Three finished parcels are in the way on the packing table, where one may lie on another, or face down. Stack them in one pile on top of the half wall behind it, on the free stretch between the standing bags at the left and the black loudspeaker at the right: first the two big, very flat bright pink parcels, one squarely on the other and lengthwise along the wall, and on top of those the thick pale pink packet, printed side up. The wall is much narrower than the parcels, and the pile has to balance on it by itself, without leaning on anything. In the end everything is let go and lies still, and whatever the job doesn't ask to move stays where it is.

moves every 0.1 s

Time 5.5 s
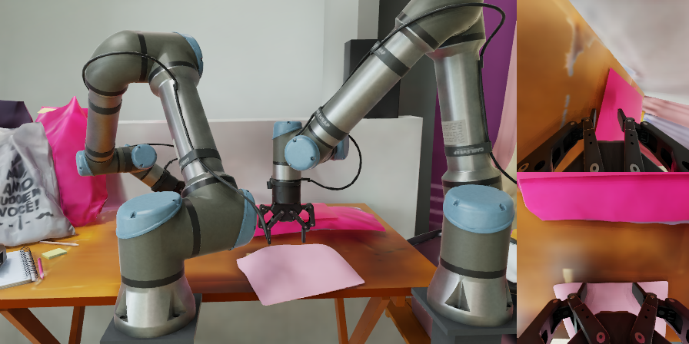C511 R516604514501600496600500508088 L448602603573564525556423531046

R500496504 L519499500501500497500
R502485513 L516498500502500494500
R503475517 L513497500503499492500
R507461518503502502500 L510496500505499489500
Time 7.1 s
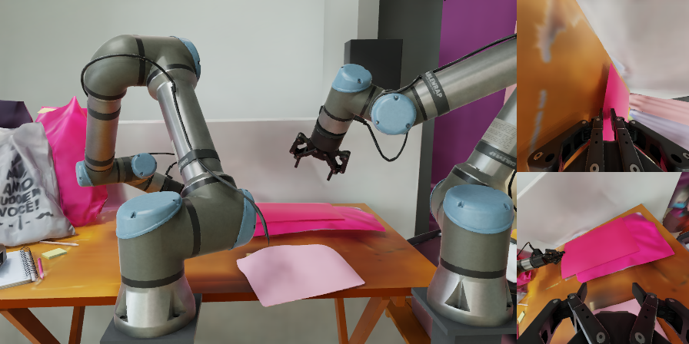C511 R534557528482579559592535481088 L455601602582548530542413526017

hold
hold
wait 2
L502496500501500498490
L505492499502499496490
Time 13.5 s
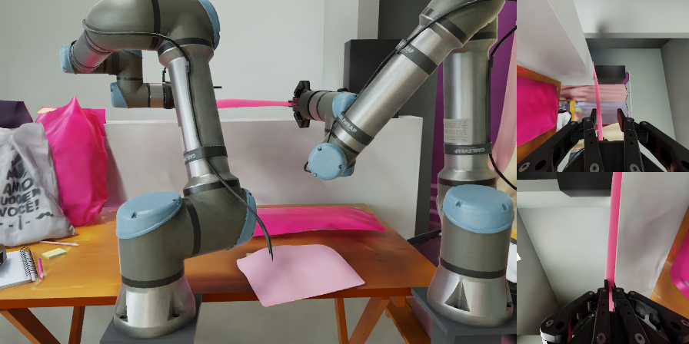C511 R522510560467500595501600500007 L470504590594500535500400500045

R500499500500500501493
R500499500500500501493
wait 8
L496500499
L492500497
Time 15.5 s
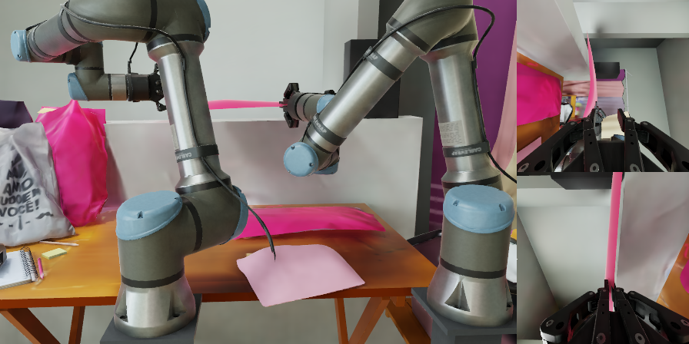C511 R515512577469499595501600501007 L448497567593500536500400500046

R472509567502502498493 L484480459500489500500
R471509567502502497493 L490485470500484500500
R471509563 L497493488500477500500
R470509559501502498493 L501496497500473500500
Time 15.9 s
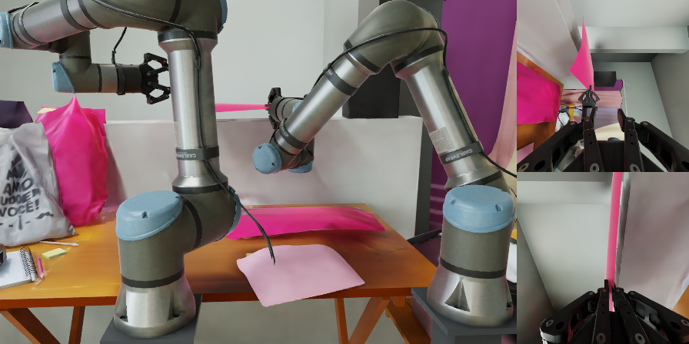C511 R505515601471498596504600503007 L444492558583500555500400500046

R469510549 L504499504500472500500
R467511543 L504499503500473500500
R465513536 L503500503500478500500
R464513533 L502499502500480500500
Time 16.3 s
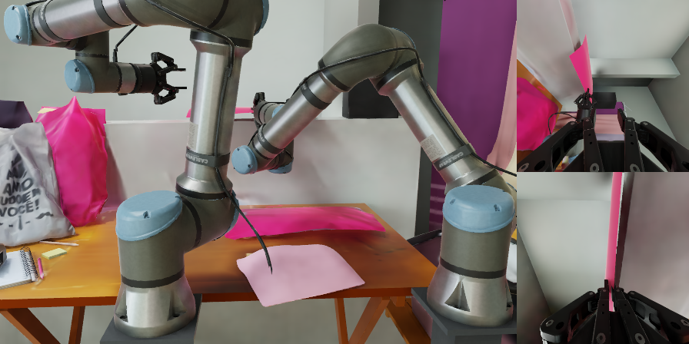C511 R492518617472498596505600504007 L446492559561500579500400500046

R465513530 L502499503500484500500
R467513528 L502499502500484500500
R474514523 L502500502499486501500
R480515518 L502500502499487502500
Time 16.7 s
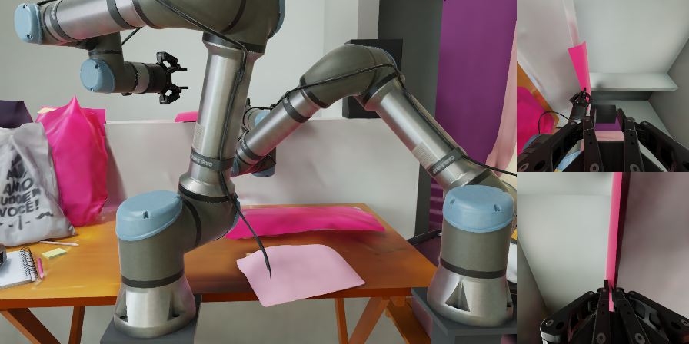C511 R481523627472498596505600504007 L446492560545500589499400500046

R489515510 L502500501500491501500
R494514505 L502500501500494500500
R499511501
R499507501
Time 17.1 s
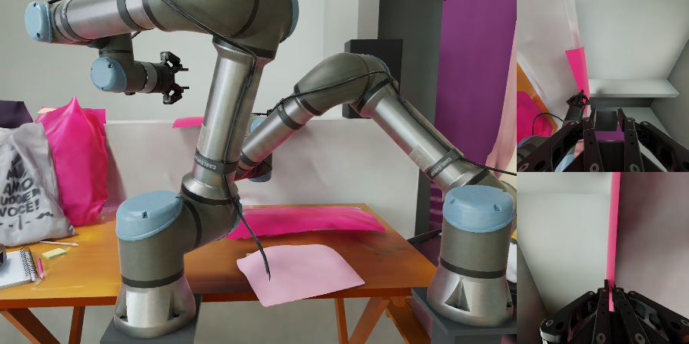C511 R479527629472498596505600504007 L446492560538500592500400500046

R500505500500500500540
R500503500500500500540
R500501500500500500540
R500502500500500499540
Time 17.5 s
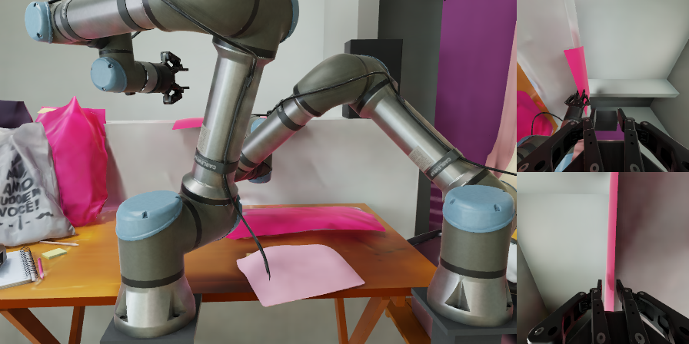C511 R479528629472497596504600504038 L447492560538500592500400500046

R500502500500500499538
R500502500500500499526
R500502500499500500514
hold
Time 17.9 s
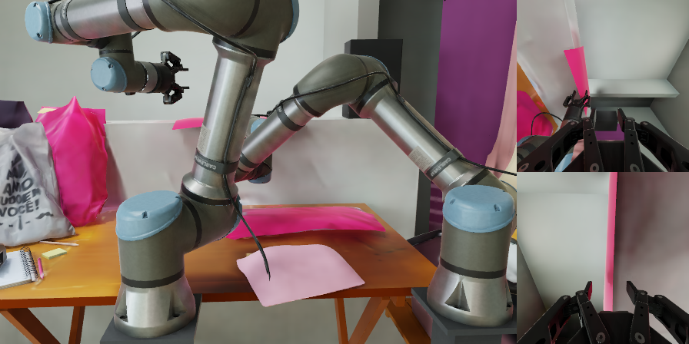C511 R479528629472498596505600504070 L447492560538500592500400500046

hold
R500497500
R500497500
R500498500
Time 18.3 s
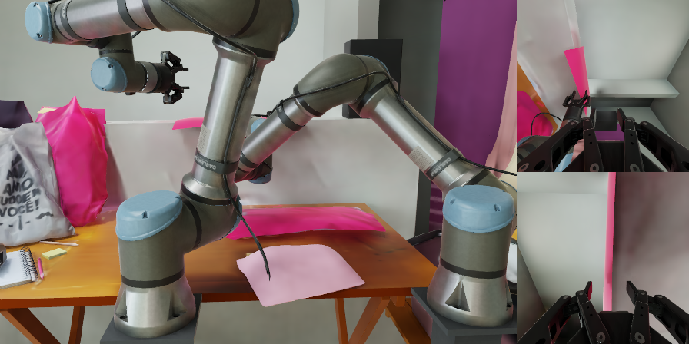C511 R479528629472498596505600503070 L447492560538500592500400500046

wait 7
R501500495
R503500491
R506500479
R509501471
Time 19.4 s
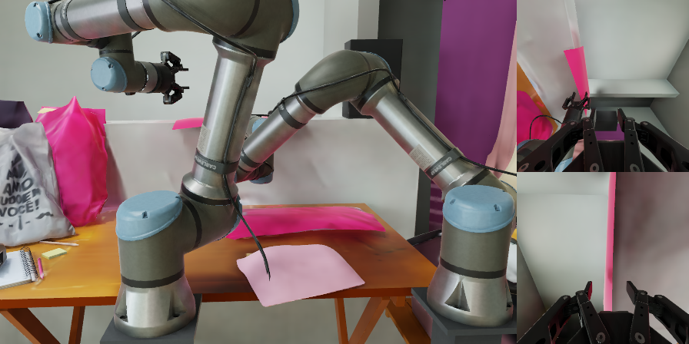C511 R481528624472498596505600503070 L447492560538500592500400500046

R516498460500498500518
R522496456499497500518
R532491453496493500517 L505504498499500500494
R537488453495491500500 L511509497498500501494
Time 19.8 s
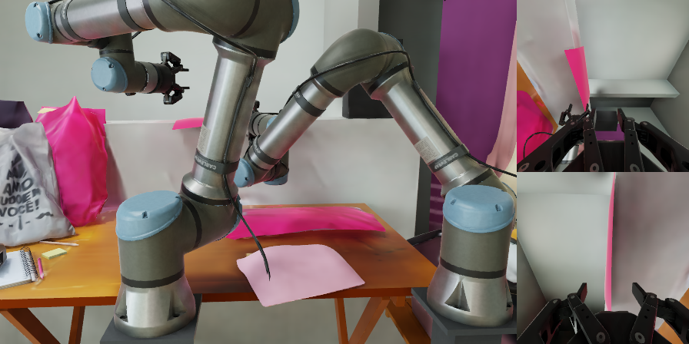C511 R489526608467501594505600501088 L448493560538501592500400501042

R547484454493488500500 L525520495495499502494
R551482455493488500500 L535528494494498502500
R556481458492488499500 L548538491491497503500
R556481460492489498500 L553542489490497503500
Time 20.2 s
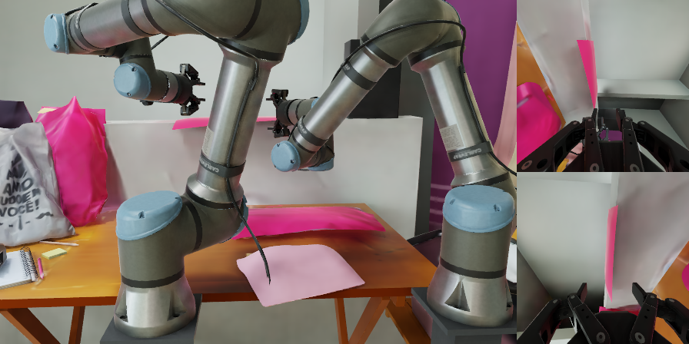C511 R508519592453509588506600492088 L461504557535510593503401510040

R560481466492491496500 L557546488489497504500
R562480469492492495500 L556546489490497503500
R564479472492493495500 L557546489490497503500
R565479473492494495500 L557545489489497503500
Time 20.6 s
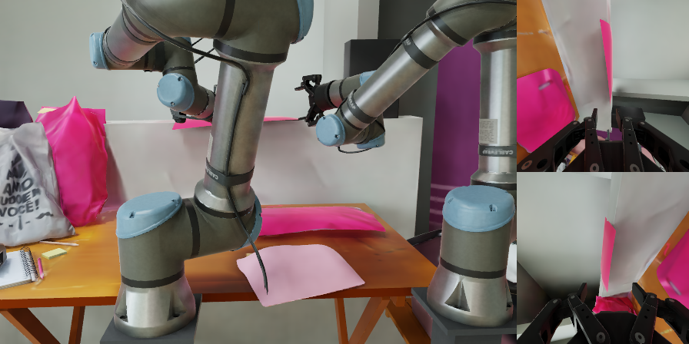C511 R531511580445521581512598483088 L482521553531524592506403523040

R565480474492494494500 L557546488489497503500
R565480474493494493500 L557547488489497503500
R565480473493494494500 L557547488490497503500
R565480473493494494500 L557546489489497503500
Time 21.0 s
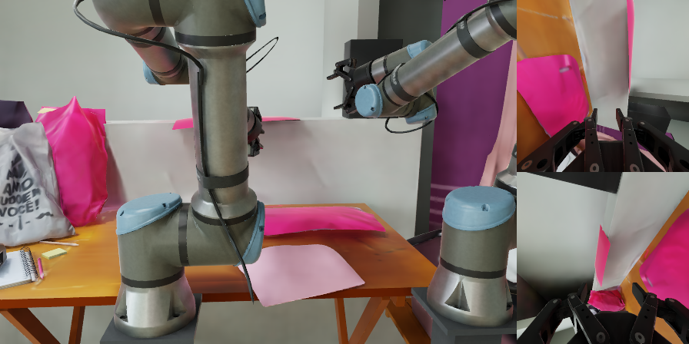C511 R552504571442532575520595476088 L500536549526536590509407535040

R564480474492494494500 L556545489489497503500
R564479474492494494500 L556546489489497504500
R556481477493495495500 L553549490489497504500
R549484480495495496500 L550551491488497503500
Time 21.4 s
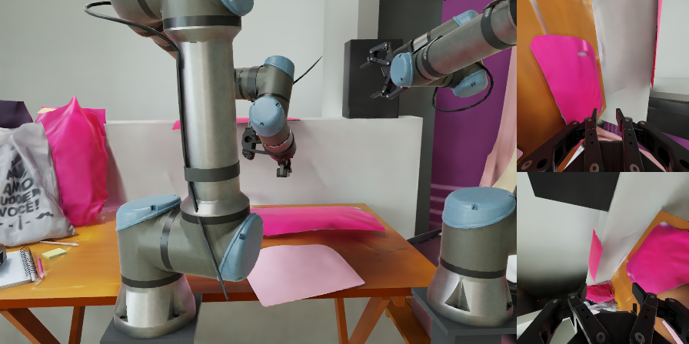C511 R577496560439544566530590468088 L522555544520551584511414550040

R532490487497497497500 L543557493486497503500
R522493491498498498500 L539561494486498503500
R509497497 L533565496485498503500
R504499499 L531565496485498503500
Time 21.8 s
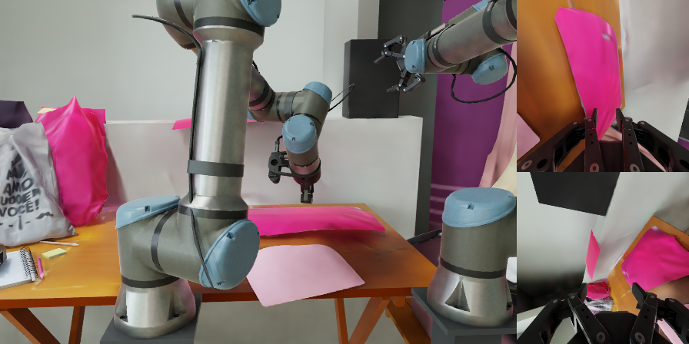C511 R584493557438547563533588466088 L536578542515566574513425565040

L524560499488498503500
L519555501491499502500
L510543504495499501500
L506534505497500500500
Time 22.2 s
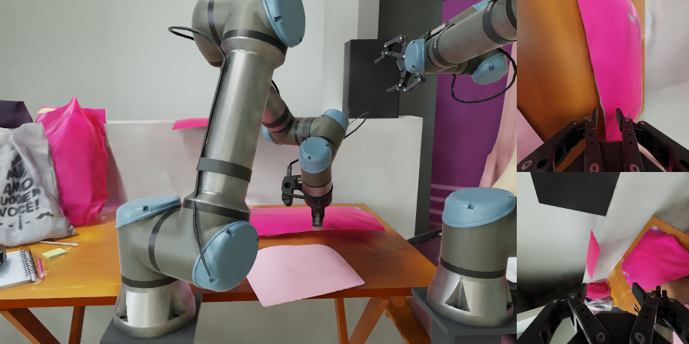C511 R584493557439547564533588467088 L542596542512574566513433573040

L502521504
L501515503
L499507501
L499504501
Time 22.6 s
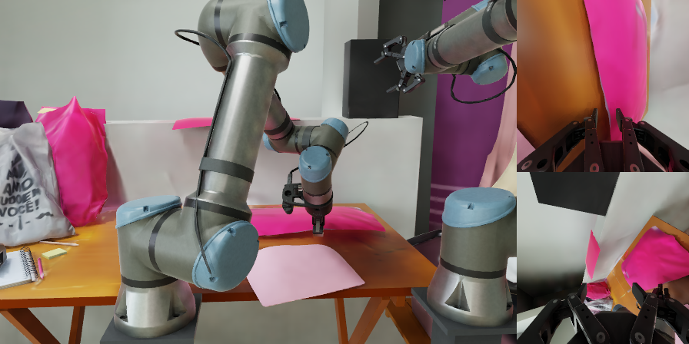C511 R584494557438547563533588466088 L542601543513574566513433573040

hold
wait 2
L503504505500499500500
L505507510500497500500
L504508516
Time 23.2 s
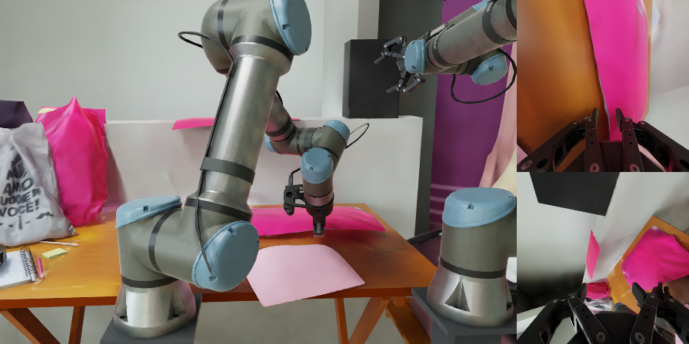C511 R584494557438547563533588466088 L543603545511574566512433573040

L502507518
L500505520
L500503520
L499501519
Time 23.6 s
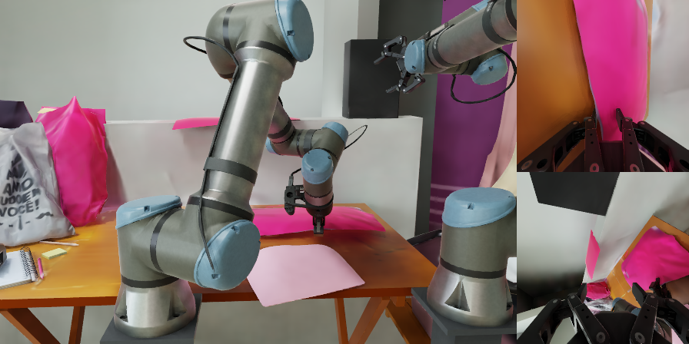C511 R584494557438547563533588466088 L543604552511574566511433573040

L499501518
L499498513506500499500
L500495509513500498500
L499492503520500498500
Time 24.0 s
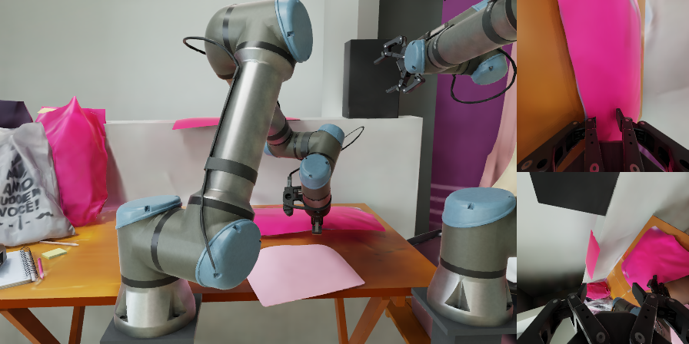C511 R584494557438547563533588466088 L543603557512567574510426566040

L500490502521500497500
L500493497520500497500
L500495496517500497500
L501500495511500499500
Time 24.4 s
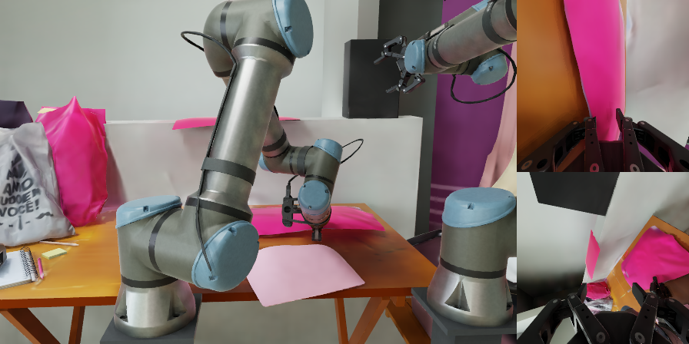C511 R584494557438547563533588466088 L543601556514547587507412547040

L500503498506500500500
L501504505
L500503511
L500500515
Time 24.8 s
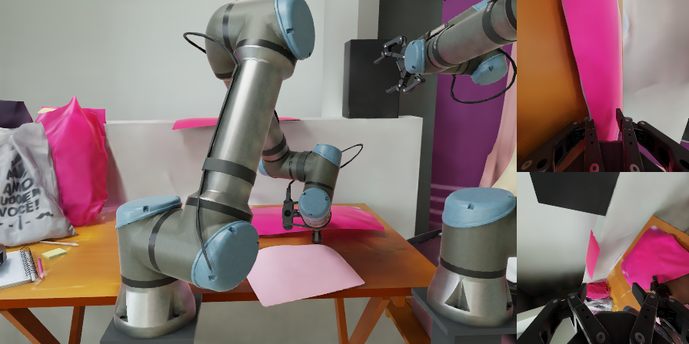C511 R584494557438547563533588466088 L543602558514544589507410543040

L499500515
L500500510500500500487
L500500505500500500487
L500500500500500500488
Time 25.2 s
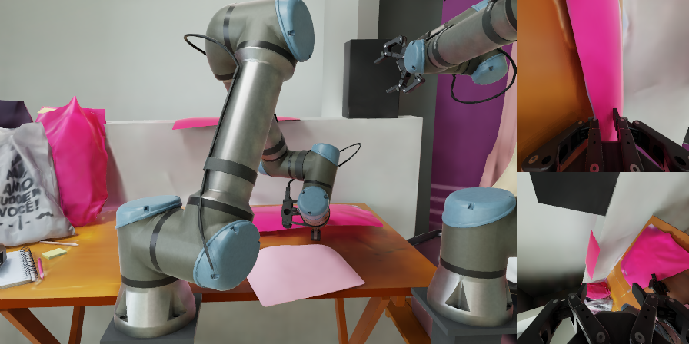C511 R584494557438547563533588466088 L543602562514544589507410544026

hold
hold
hold
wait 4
L500500499500500500474
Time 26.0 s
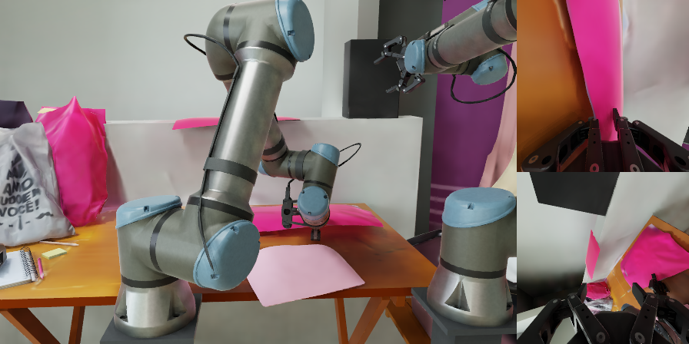C511 R584494557438547563533588466088 L543602562514544589507410544026

L500500497500500500474
L500499497500500500476
L500498498500501500478
L501498500500501500478
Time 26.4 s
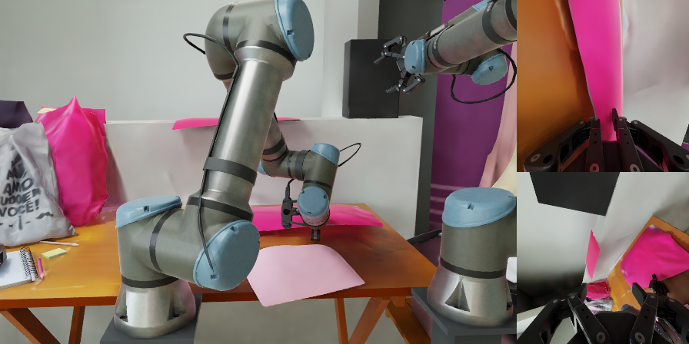C511 R584494557438547563533588466088 L543602561514544589507410543023

L501499500500500500478
hold
hold
hold
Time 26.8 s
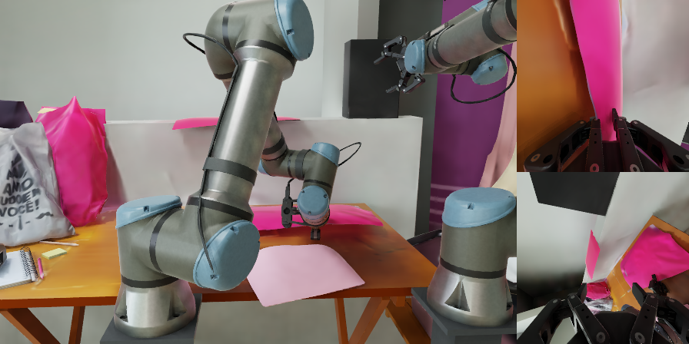C511 R584494557438547563533588466088 L543601561514544589507410543022

hold
L500498499502500499490
L500495499504500499490
L499488498510500498490
L499482498513500498490
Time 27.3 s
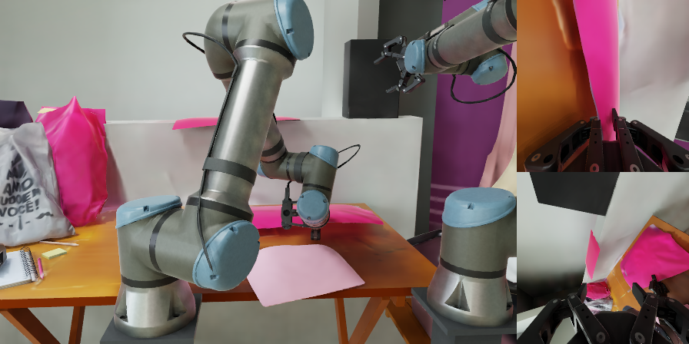C511 R584494557438547563533588466088 L543599561515537592505407537021

L497476496517500498490
L497473496518500498481
L497470495518500498483
L497469494517500497484
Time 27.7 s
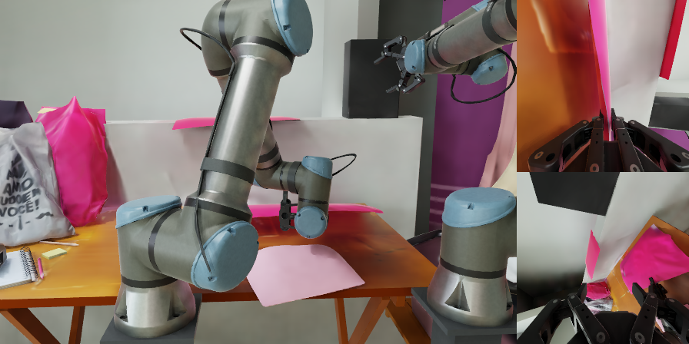C511 R584494557438547563533588466088 L542590559516516598503401515014

L495467492515500497486
L494466490514500498487
L492464487512500498487
L491464484511500498488
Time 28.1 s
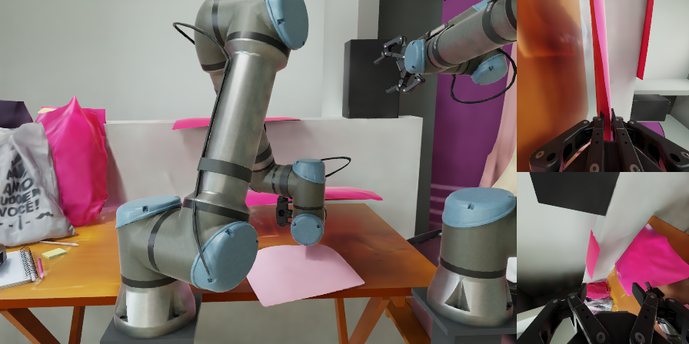C511 R584494557438547563533588466088 L540580556516500599500400500013

L488462480509500498490
L487461478508500499490
L485458475505500499490
L484458473503500499490
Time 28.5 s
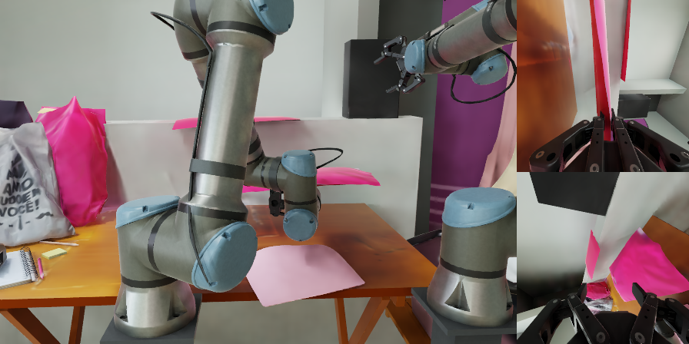C511 R584494557438547563533588466088 L534565547516491598498400491013

L483455473
L481454475
L481453482
L481455487
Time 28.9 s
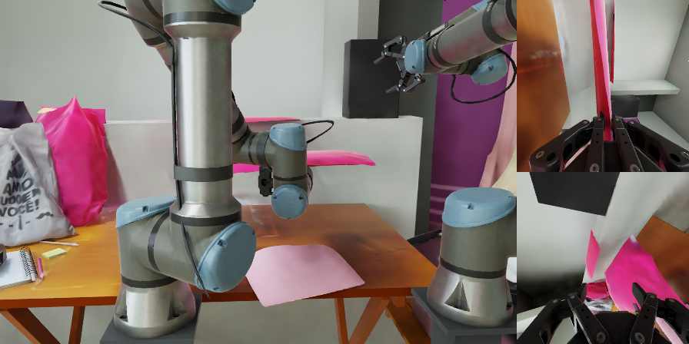C511 R584494557438547563533588466088 L528551539516490598498400490013

L485463494
L488470497
L494483501
L497491501
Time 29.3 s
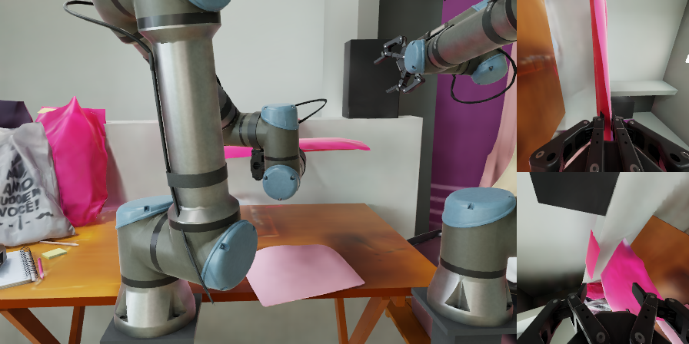C511 R584494557438547563533588466088 L524540537516490598498400490013

L500498501
L500498501
L500498501
L500498500
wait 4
R499503496498501499500 L499495500500499501490
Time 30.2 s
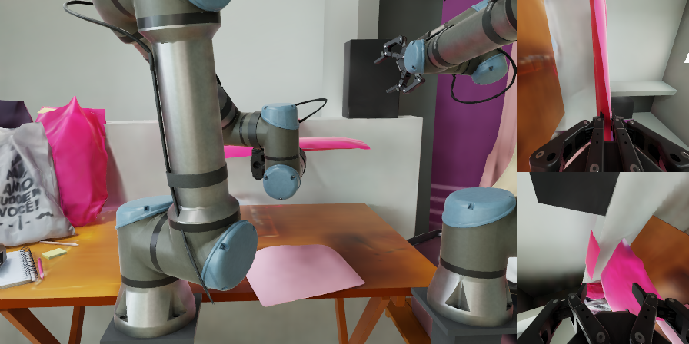C511 R584494557438547563533588466088 L524539538516490598498401490013

R497505493496503497500 L498491500
R493511484492507494500 L495482500500498501490
R490516478489510492500 L493476500501497501490
R486522469486513489500 L490465500501495502490
